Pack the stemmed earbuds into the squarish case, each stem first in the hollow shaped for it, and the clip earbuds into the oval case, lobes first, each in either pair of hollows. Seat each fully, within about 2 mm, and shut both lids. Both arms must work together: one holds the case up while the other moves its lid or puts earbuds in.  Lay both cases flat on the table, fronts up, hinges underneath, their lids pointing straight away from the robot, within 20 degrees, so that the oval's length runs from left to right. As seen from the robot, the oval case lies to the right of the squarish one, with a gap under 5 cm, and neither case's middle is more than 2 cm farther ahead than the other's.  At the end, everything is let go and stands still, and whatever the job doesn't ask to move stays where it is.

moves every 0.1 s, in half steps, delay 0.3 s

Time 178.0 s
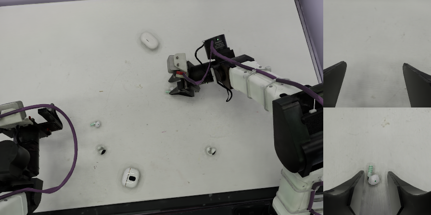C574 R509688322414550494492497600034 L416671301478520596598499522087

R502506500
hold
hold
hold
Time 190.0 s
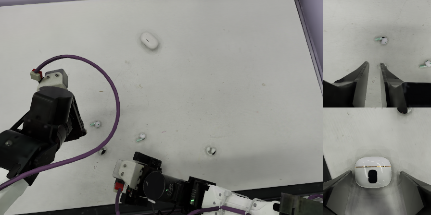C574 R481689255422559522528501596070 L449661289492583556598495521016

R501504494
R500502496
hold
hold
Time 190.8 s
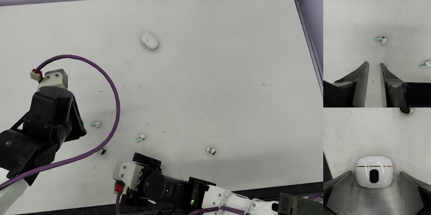C574 R481689254422558521526500597070 L449661289492583556598495521016

R500500498498502500460
R500500502498502502460
R502500502498502502460
R502500502498502502460
R500500502500502500460
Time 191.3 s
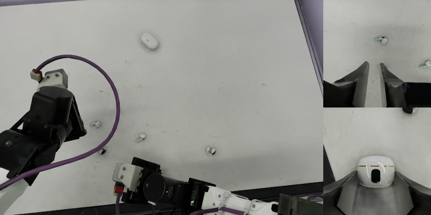C574 R481690253422558521525500597054 L449661289492583556598495521016

R504484504498504498490 L507502491492498497500
R505470507498506498490 L514506479484498496500
R506454517502520502490 L533502469473500493500
R503438526505534509490 L549502455461502492500
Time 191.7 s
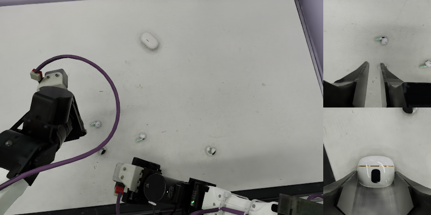C574 R481690253421558521525500597054 L449661289492583556598495521016

R500432534510548515490 L555500452457502489500
R502434538514556520490 L552502449459502492500
R508442541516560518490 L542504446459500492500
R513448546516564518490 L538504444460500494500
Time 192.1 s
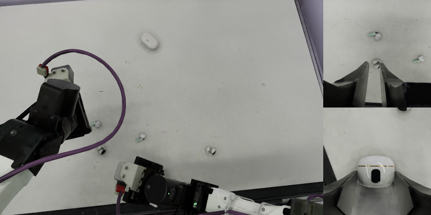C574 R483687254423559526531500595054 L454660289495587549598494521016

R515450548518566518490 L538502448460500494500
R515448548518566518490 L538500448462500494500
R515446550520566518490 L536500447462500494500
R515446550522568518490 L536500445462500494500
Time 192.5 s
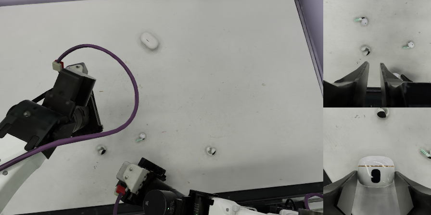C574 R484683256429553546551496586054 L462659286500593536598492520016

R515450548523568514490 L534500445462502494500
R519458544523568510490 L536498447460502494500
R526464543523566507490 L536498445460502494500
R530464541526566505490 L538498444460502496500
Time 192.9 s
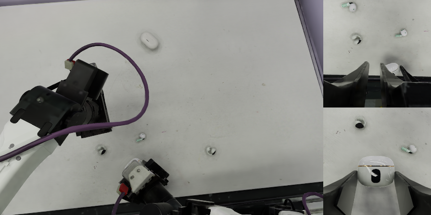C574 R485677260442543569574493567054 L469658283504597522597491521016

R532464540526564503490 L541498440458502496500
R530462537526564501490 L543496438456502495500
R525464531524554501490 L542498444458502494500
R524468525520544500490 L538498448460500494500
